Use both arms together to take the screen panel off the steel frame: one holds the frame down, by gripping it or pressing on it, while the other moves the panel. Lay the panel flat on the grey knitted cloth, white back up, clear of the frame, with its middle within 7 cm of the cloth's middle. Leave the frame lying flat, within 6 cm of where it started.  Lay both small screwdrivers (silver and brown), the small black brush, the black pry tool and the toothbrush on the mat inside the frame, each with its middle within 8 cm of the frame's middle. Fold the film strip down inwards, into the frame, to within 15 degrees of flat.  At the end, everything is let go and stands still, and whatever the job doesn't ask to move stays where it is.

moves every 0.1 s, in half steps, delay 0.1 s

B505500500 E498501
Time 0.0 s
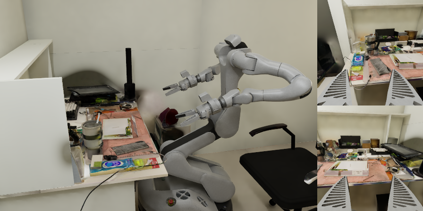C520 R514656744407535488487499599119e663606802 L531657613408535486486504599119e678595583 E500539

B510501499
B515501499
B518501499
B520501499
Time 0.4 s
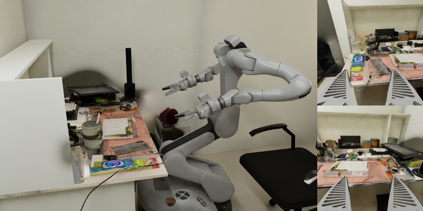C520 R512656744407535488487499599119e661606801 L529657612408535486486504599119e676595582 E500539

B521502499
B521502499
B521502499
B521502498
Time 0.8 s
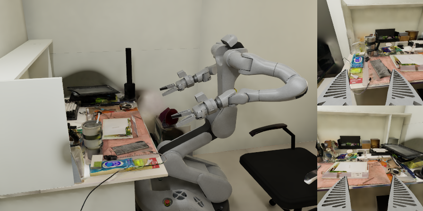C520 R508656743407535488487499599119e656606801 L524657612408535486486504599119e671595582 E500539

B521502498
B522503498
B522503498
B522503498
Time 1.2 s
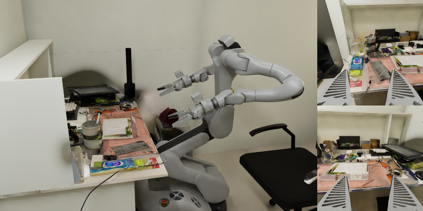C520 R503656743407535489488499599119e652606799 L519657611407535486486504599119e666595580 E500539

B522503498
B521502499
B521502499
B521502498
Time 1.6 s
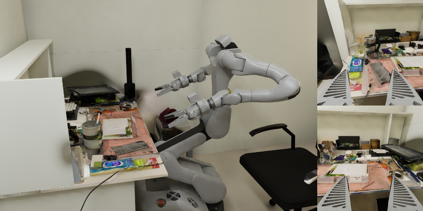C520 R498656742407535489488499599119e647606798 L514657610407535486487504599119e661595579 E500539

B521502498
B522503498
B522503498
B522503498
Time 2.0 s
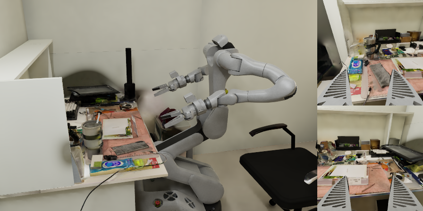C520 R493656741407535489488499599119e642606797 L509657610407535487487504599119e656595578 E500539

B522503499
B521502498
B521502498
B521502498
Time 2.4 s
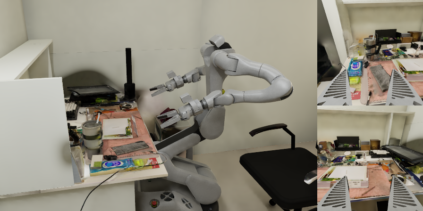C520 R489656740407535489488499599119e638606796 L503657609407535487487504599119e650595577 E500539

B521502499
B521503499
B522503498
B522503498
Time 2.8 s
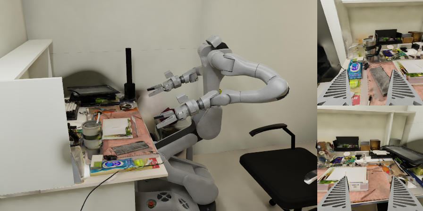C520 R484656740407535490489499599119e633606795 L498657608407535487487504599119e645595576 E500539

B522502498
B522502498
B521502498
B521502498
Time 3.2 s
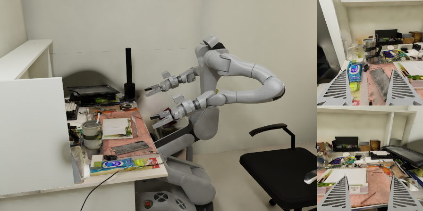C520 R479656739407535490489499599119e628606794 L493657607407535487488504599119e640595575 E500539

B521503499
B521503499
B521503498
B521503498
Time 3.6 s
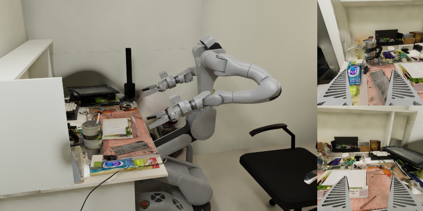C520 R474656738407535490489499599119e624606793 L488657607407535488488504599119e635595574 E500539

B521502498
B522502499
B522502499
B522502498
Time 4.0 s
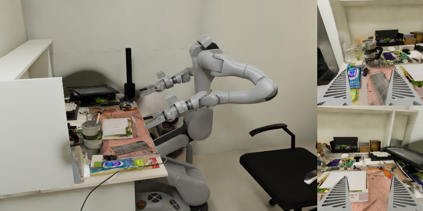C520 R470656738407535490489499599119e619606792 L483657606407535488488504599119e630595573 E500539

B522502498
B521503498
B521503498
B521503498
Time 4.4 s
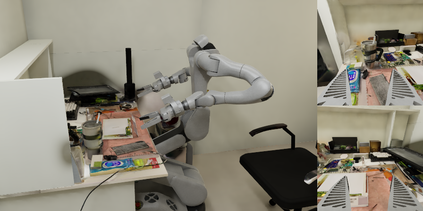C520 R465656737407535491490499599119e615606791 L478657605407535488489504599119e624595572 E500539

B521503499
B521502499
B522502498
B522502498
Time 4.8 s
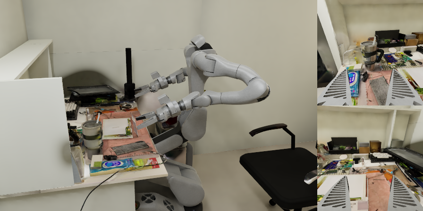C520 R460656736407535491490499599119e610606790 L473657605407535488489504599119e619595570 E500539

B522502498
B522502498
B521503498
B521503498
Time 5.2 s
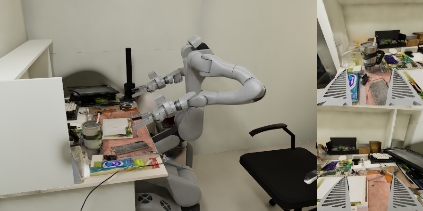C520 R455656736407535491490499600119e605606789 L468657604407535489489504599119e614595569 E500539

B521503499
B521503499
B521502499
B521502498
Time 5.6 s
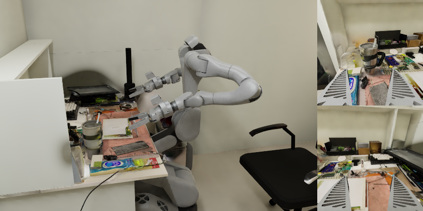C520 R451656735407535491490499600119e601606788 L463657603407535489489504599119e609595568 E500539

B521502498
B517502499
B512502499
B507502499
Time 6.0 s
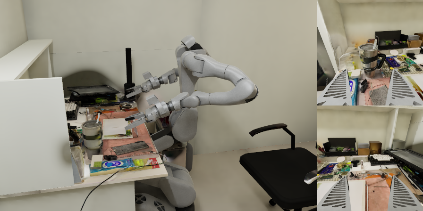C520 R446656735407535492491499600119e597606787 L458657603407535489490504599119e605595568 E500539

hold
hold
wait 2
R494508497509490493485 L494512518509500489483
R488516497515478487485 L491524535516500477483
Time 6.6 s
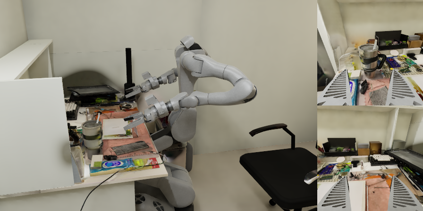C520 R445656735407537491489497599110e595606787 L457659603408539489489501599109e602597566 E500539

R491522491519472484478e479508514 L486522549518504473475
R495528494522472482486e473522514 L482518551520504474484e444554479
R488520497522474482476 L480518550520504474475e422554471
R486518495521472484484 L476512548518504475484
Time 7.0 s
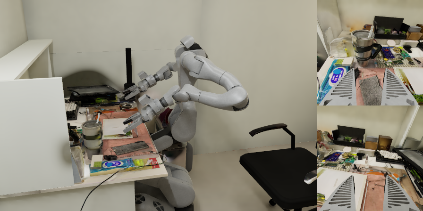C520 R443660734416550479469486594077e588608792 L456666613419559498488487599073e591603562 E500539

R487520493521470484476e425520536 L474516544516502475474
R486522495521472484485e417518535 L474518542516502477484
R482516498521474484477 L472518540518502477474e385444458
R484516495521472484485 L477522538518502475483e387422464
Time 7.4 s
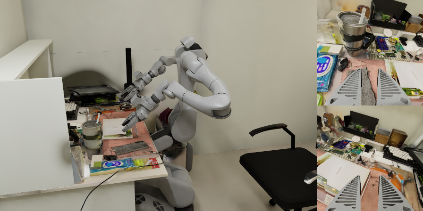C520 R440664733427562472449478583044e572609799 L453671622432573509486475596037e570603555 E500539

R484516495521470484476 L481530538518502473491
R484518495521470484485 L480532540518502473500
R484516495521472484481 L475528538518502473500
R484514497521472484489 L473528536518502473500
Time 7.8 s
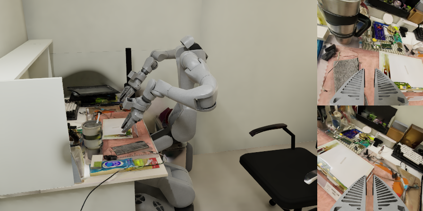C520 R437668732441574468431475568011e553604805 L452680633450584522480464591027e551592551 E500539

R484512497523472484490 L471528532516502475500
R484512497523472484500 L456516540520500478500e436588502
R484508497521472484500 L449514554524502474500e429614510
R484506497521472484500 L448512570528504474500e418602519
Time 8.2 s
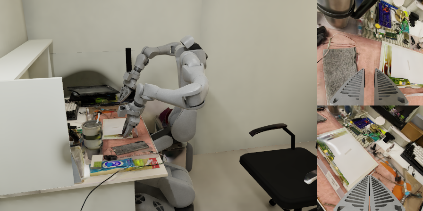C520 R435671732457585470416475549000e536598806 L453692637468590531471460587027e538595552 E500539

R482506496521472486500 L446504566528502480500
R462484499525468488500e375530483 L461512551524500480500
R446470497529462488500e352542471 L481510530513502487500e453504512
R440464499534454483500e333542459 L485494511e472478500
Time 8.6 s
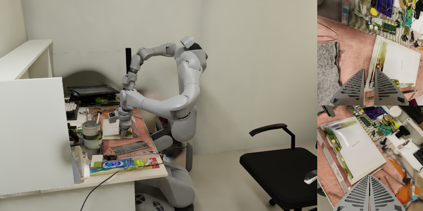C520 R438678732468591473410480538000e526601804 L447696648482588545466452581027e526607555 E500539

R435458490538448479500e316532448 L486486499
R431452482540442477500e299516436 L496492500
R430446478546436474500e285470431 L502496504e490476497
R430440478551432472500e277420429 L503496506e488472495
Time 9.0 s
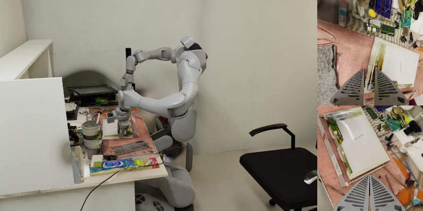C520 R436682732478594474405486528000e517608801 L447696648482588545466452581027e524604555 E500539

R431440484557426473500e274372424 L490488497
R430438498563422471500e272334416
R434460518564426477500e296336420 L508504503
R436484545566434484500e324342425 L508504503
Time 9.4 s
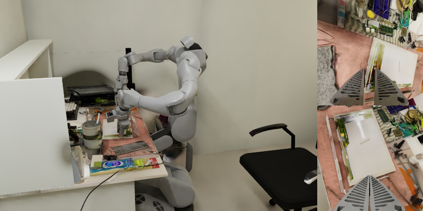C520 R434684724491596474401494513000e503608796 L445694647481587545467451581027e523601555 E500539

R438502567561446491500e361356440 Le490476497
R441512579554458497500e396374453 Le488474497
R443514579544472502500e427398466 L486490495
R447502560530484507500e454422478
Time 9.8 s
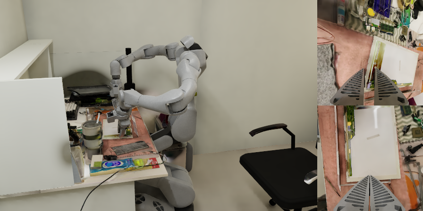C520 R432692728505600495401504488000e487598789 L445694647480587545467451581027e522599554 E500539

R452490522511494509500e477458488 L504506500
R480502496 L504506500
R496516496
R502518498 Le492482499
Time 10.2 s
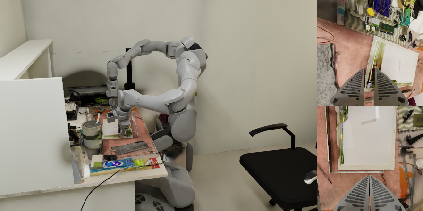C520 R425692731500600501401500486000e483590787 L445694648481587545467451581027e521598554 E500539

R506518499e498490500 Le492482499
R506516499e498486500 L490490497
R494504495
R496506496 L508506503
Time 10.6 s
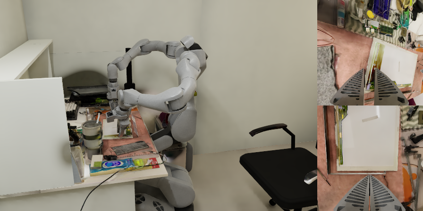C520 R426695731501600501401501486000e482590787 L444694647480587545467451581027e521596554 E500539

R502510496 L506504501
R506510499
R506508499
R506506499e500490502
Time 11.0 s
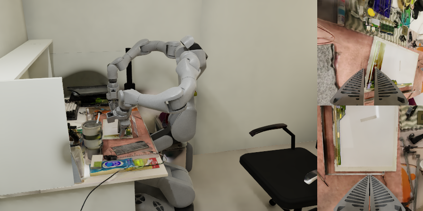C520 R425695731500600501401500485000e482590786 L445694647481587545467451581027e521596554 E500539

R504504498e500490502
R494494495
R498496496
R502500498
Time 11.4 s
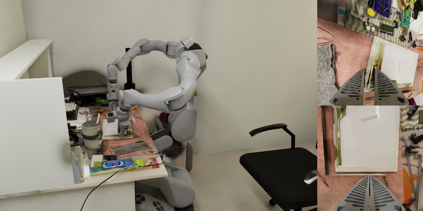C520 R426696730501600500401501486000e482589786 L445694647481587545467451581027e521596554 E500539

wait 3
R502504500 L500502500502500500500
R504508500 L500506502506500501500
R504508500 L502508498
R506510501 L501510494504500502500
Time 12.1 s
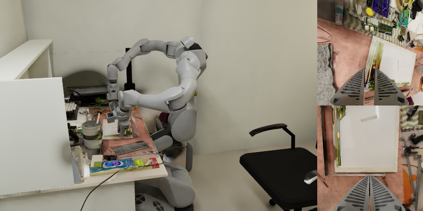C520 R426696730500600500401500485000e482589786 L445694648481586547467449579027e521596554 E500539

R508512501498502500500 L500510496506500503500
R508510501 L501512494
R506510503 L499510494502502502500
R504510502e498494500 L498510496506502505500
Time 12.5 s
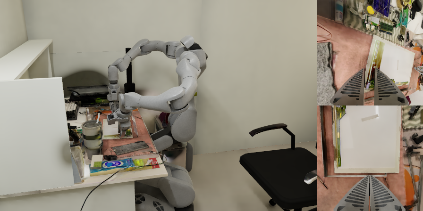C520 R427698730500600500401500486000e482590787 L445695649480584551468445577027e523595553 E500539

R504508502e498492500 L499510494
R496500498 L501512492504500502500
R496502498 L498510496506500503500
R500506500 L501510492
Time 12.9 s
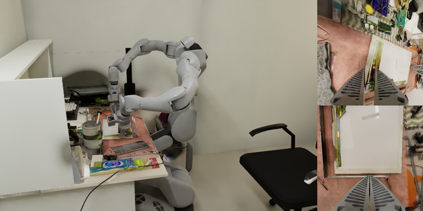C520 R427699730500600500401500486000e482589787 L445696649478581555469441574027e524595553 E500539

R500508500 L499506492
R502510500 L499504494
R502510500 L499504494
R502510500 L498504496
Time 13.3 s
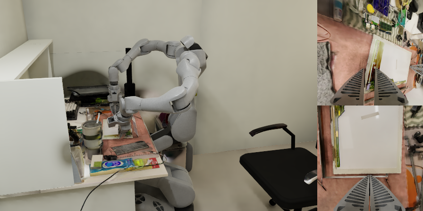C520 R427700730500600500401500486000e482590787 L446697649478581555469441574027e524596553 E500539

R502510500 L498502496e506514501
R504510498 Le506516501
R504510498 L512512503
R502510500 L500502500
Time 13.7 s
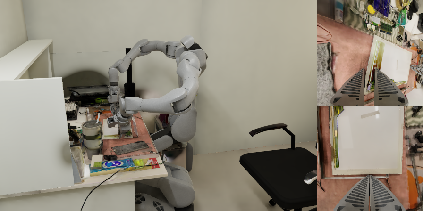C520 R427701730500600500401500486000e482590786 L446697648479581555469441575027e525597553 E500539

R500500500 L500500500
L500500500
hold
R500498500
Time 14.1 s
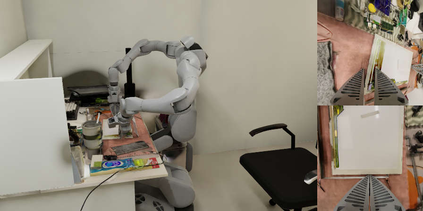C520 R427701730500600500401500486000e482590786 L446698648478581555469441575027e525597553 E500539

R500496500
R500496500
R500500500
R500504500
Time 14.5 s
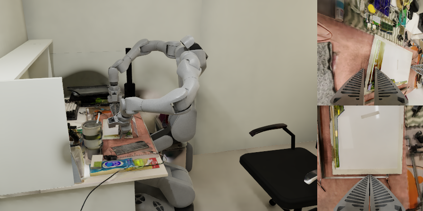C520 R427701730500600500401500486000e482590786 L446697648478581555469441575027e525597553 E500539

R500504500
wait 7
L498502502
L496506504
L494506501
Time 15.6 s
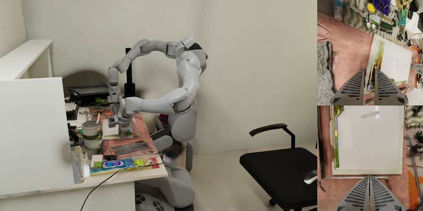C520 R427701730500600499401500486000e482590786 L446697649478581555469441574027e525598553 E500539

L494506497498502500500
L494506495
L494504497
L494506495
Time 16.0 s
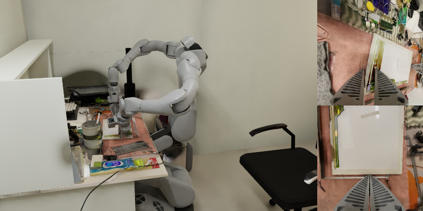C520 R427701730500600499401500486000e482590786 L446698650479581555470441575027e524599554 E500539

L494506495e504514502
L494506495e506514503
L506512499
L502510496
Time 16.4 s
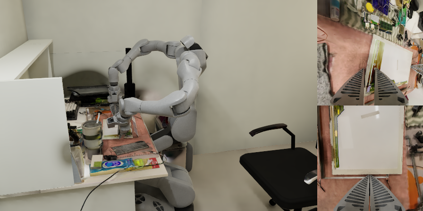C520 R427701730500600499401500486000e482590786 L445699650479581555470441575027e525601554 E500539

L496506496
L496506496
L496508496
L496508496
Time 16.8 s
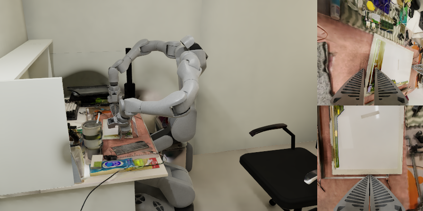C520 R427701730500600499401500486000e482590786 L445699650479581555470441575027e525601554 E500539

L500500500
hold
hold
L498502496
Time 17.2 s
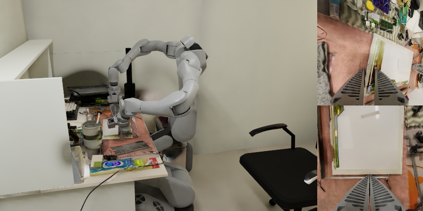C520 R427701730500600500401500486000e482590786 L445699650479581555470441575027e525601554 E500539

L498504496
L500504498
L500504498
L498504498
L498504498
L498504498
L498504498
L498504498
L498504498
L498504498
L498504498
L498504498
R500502498 L498504498
R501502494 L498504498
R501502492 L498504498
R503500490 L498504498
R503500490 L498504498
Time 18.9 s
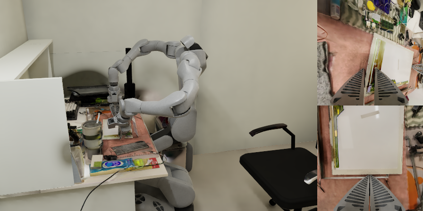C520 R427701730500600500401500486000e481590786 L445699650479581555470441575027e525601554 E500539

R505502490 L498504498
R505502488 L498504498
R505502488 L498504498
R507502491 L498504498
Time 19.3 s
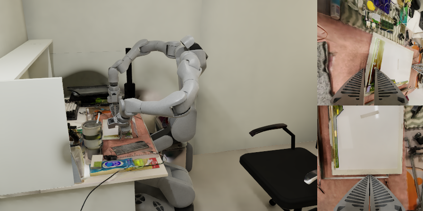C520 R427701729499600500401499487000e481590785 L445699650479581555470441575027e525601554 E500539

R507502493 L498504498
R507502493 L498504498
R507502493 L498504498
R506502495 L498504498
R506502495 L498504498
R506502495 L498504498
R506502495 L498504498
R507500491 L498504498
R507500489 L498504498
R507500491 L498504498
R507500491 L498504498
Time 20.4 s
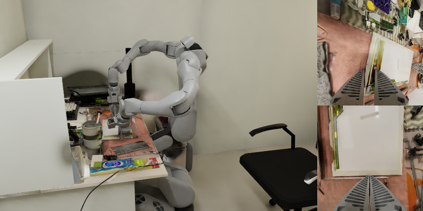C520 R427701728499600500401499487000e481590785 L445699650479581555470441575027e525601554 E500539

R507500491 L498504498
R507500491 L498504498
R507500491 L498504498
R507500491 L498504498
R507500491 L498504498
R507500491 L498504498
R507498491 L496502500
R507498491 L494500499
R507498491 L492498499
R507498491 L490496499
R507498491 L490492499504498502500
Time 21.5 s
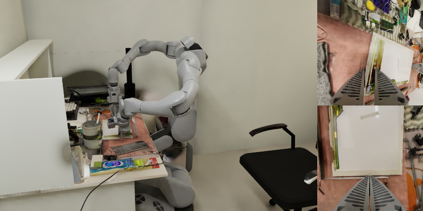C520 R427701728499600500401499487000e480590785 L445699650479581555470442576027e525601554 E500539

R507498493 L490488501508498505500
R507498493 L494486503513500507500
R507498493 L499488506517500508500
R507498493 L503488506522500506500e526508496
